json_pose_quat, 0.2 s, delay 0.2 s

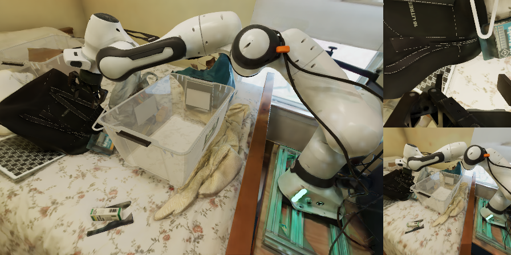R 872 166 269, 42 18 -89, -87 -20 -45, 72. Camera 225 560 679, 31 -72 -62, -89 -45 7
{"arm": {"position": [0.872, 0.166, 0.269], "rotation": [0.206, -0.768, 0.596, -0.114], "gripper": 0.072}}

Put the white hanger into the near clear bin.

{"arm": {"position": [0.891, 0.145, 0.214], "rotation": [0.217, -0.775, 0.581, -0.116]}}
